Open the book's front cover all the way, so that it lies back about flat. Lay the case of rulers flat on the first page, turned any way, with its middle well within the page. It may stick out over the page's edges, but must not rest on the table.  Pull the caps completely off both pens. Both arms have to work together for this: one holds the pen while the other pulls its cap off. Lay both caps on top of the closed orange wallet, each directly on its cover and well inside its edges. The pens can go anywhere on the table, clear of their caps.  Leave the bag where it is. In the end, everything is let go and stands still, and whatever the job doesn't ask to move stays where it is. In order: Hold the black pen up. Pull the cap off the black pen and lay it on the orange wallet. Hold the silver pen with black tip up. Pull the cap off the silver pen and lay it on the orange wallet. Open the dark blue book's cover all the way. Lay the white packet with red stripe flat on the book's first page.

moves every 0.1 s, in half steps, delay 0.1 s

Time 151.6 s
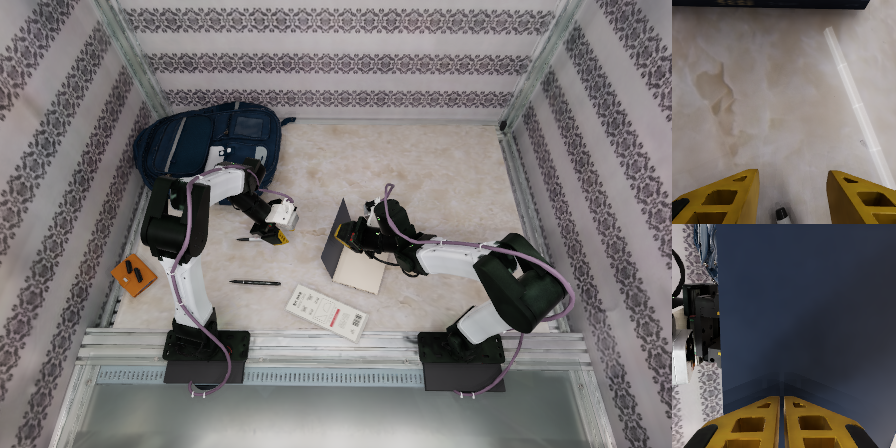C559 R500709368421550536550586491000 L471724375560577478468497405032

R459512520505504503500 L493460495500502492500
R474510513503502504500 L495462497501502494500
R483502509505502503500 L496462499501500494500
R487498508505502505500 L496462499501500494500
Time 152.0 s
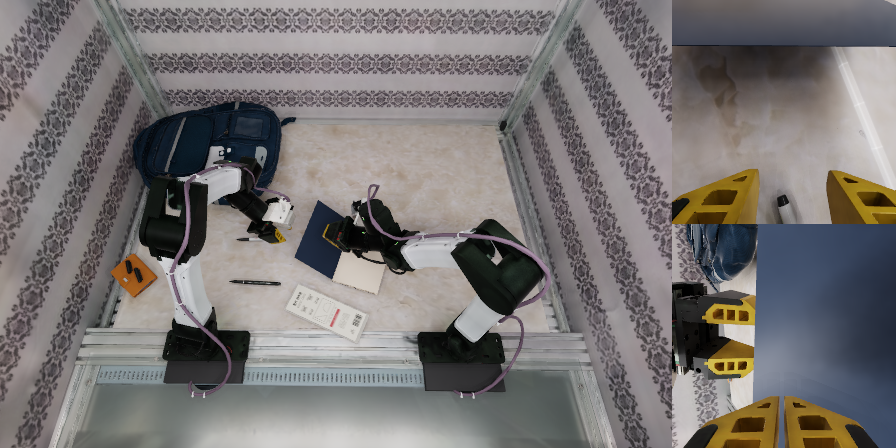C559 R494712370421551535551586491000 L470723375560577477468498405032

R489498508505502505500 L496464499501500494500
R489498508505502503500 L498468498501500494500
R491500506 L500474498
R491500506 L502484498
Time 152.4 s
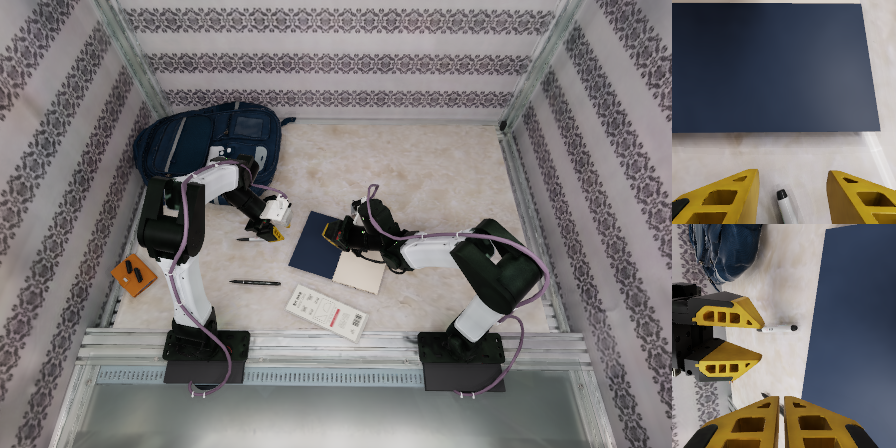C559 R494711370421550536550586491000 L469720375561576477467498406032

R493500505 L500492498
R495498505 L500500500
R497496505
R498498502
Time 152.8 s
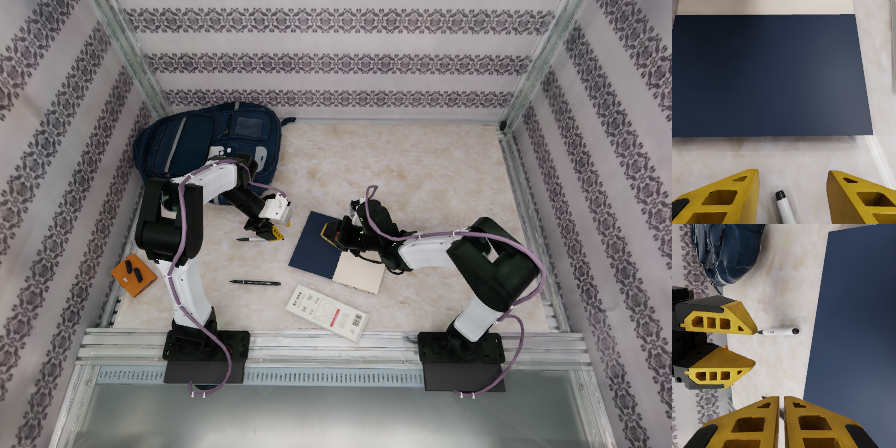C559 R493712371421549537550586492000 L469719375562575477467498406032

hold
hold
hold
hold
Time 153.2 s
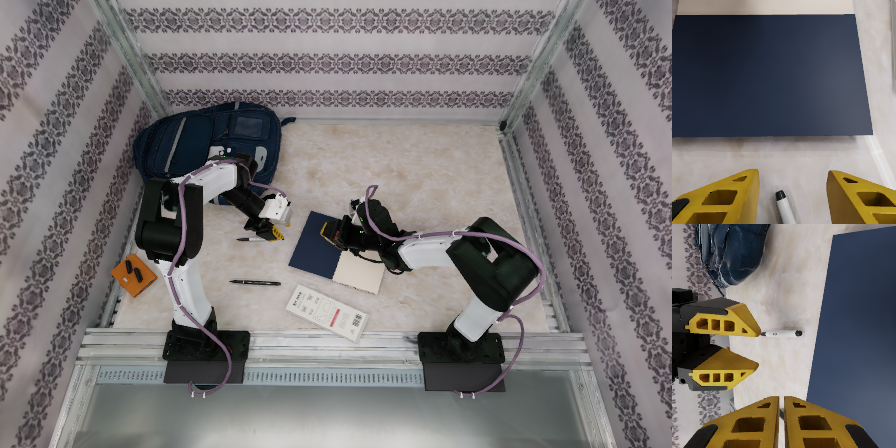C559 R493711371421548537549587492000 L469719375562575477467498406032

R530504486498492500500 L511506482505492513511
R560508474498484498500 L523510461507488527511
R605510464496480499500 L541510417509486539521
R638508456496478499500 L557510392512490544515
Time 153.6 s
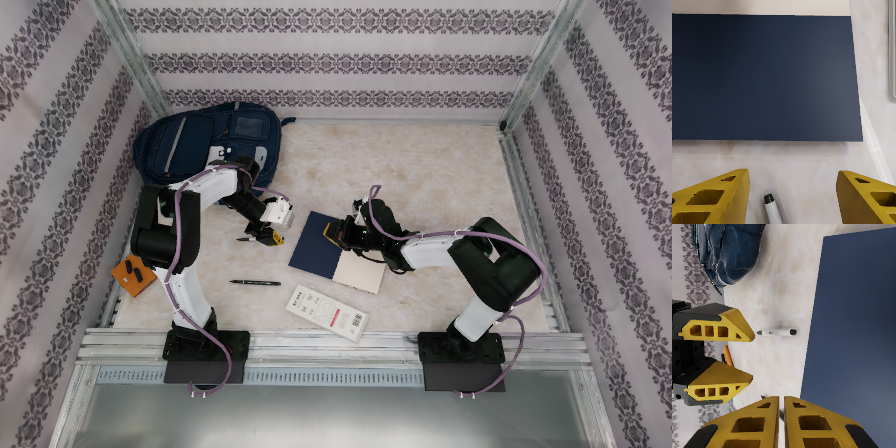C559 R497712371421549536549587492000 L471718370559578480469499405046

R649506450496478499500 L558512377513490546523
R645510440494476499500 L553514382515486546516
R637514440492478501500 L550516389514488544522
R627514441493480503500 L549514393516490540514
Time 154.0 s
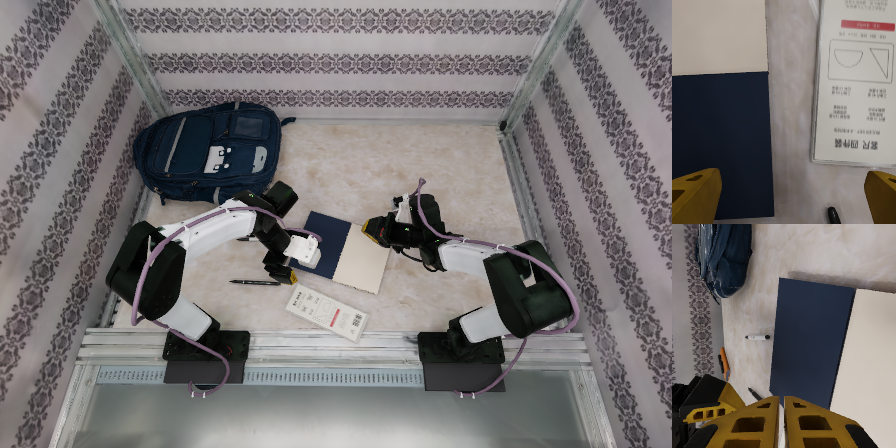C559 R522710373421548538549587493000 L482716346542589481463497407075

R604512458493488503500 L547512412516498530515
R584506472494496503500 L541510425514506520508
R542498474497494505500 L524510465512500512505
R511490473499488506500 L511508496511494506500
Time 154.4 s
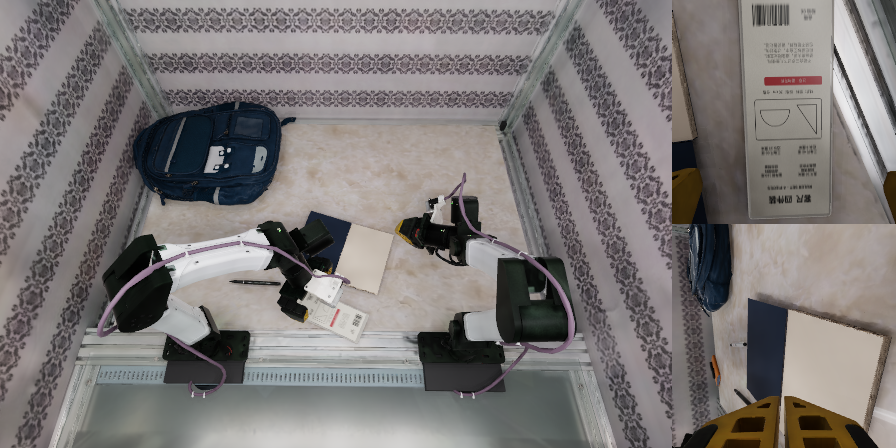C559 R542712373424550542550586489000 L490716327528594481455496411092

R492488471499486506500 L507506515511490504500
R491488473497488507500 L505506517511492502500
R493490475497490507500 L507504517509494502500
R494490477497492507500 L507504517508494500500
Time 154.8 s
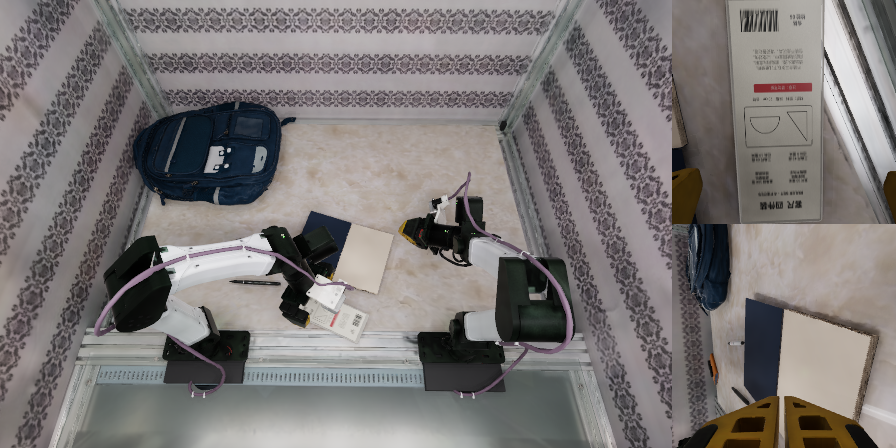C559 R543712372423550541551586491000 L491717326527595483456496410092

R494490479497492507500 L509504515508496500500
R495492485497494505500 L508502511506498499500
R498498490 L507502507
L507502505
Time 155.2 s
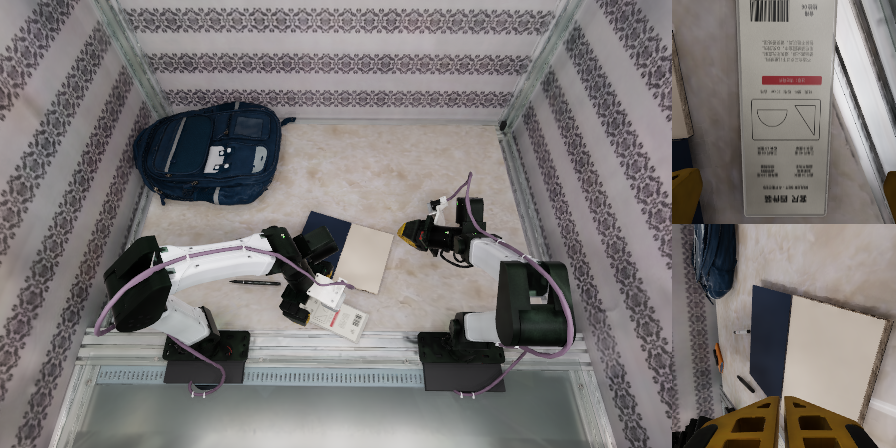C559 R542711370421548537549587492000 L490717328526596486458498409092

L506502501
L504502499
R503500504
hold
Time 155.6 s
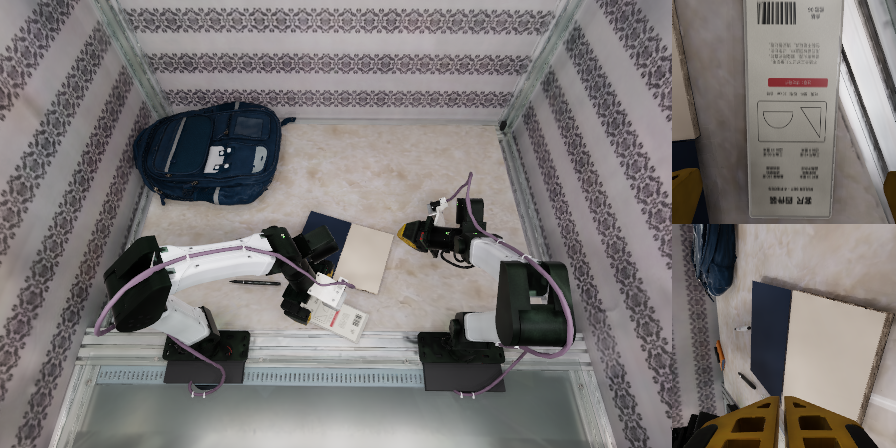C559 R542711369420548536549587491000 L491717328527595487458499409092

hold
hold
hold
hold
